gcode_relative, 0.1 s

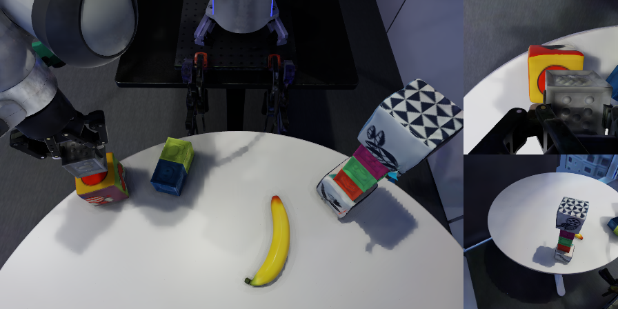R 441 -284 146, 1 2 -100, -29 96 2, 49. Camera 673 -19 615, -45 -1 -89, -2 100 0

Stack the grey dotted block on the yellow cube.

G91 G1 X0.1 Y-0.3 Z-2.9 A0.0 B0.0 C0.0 S8.3
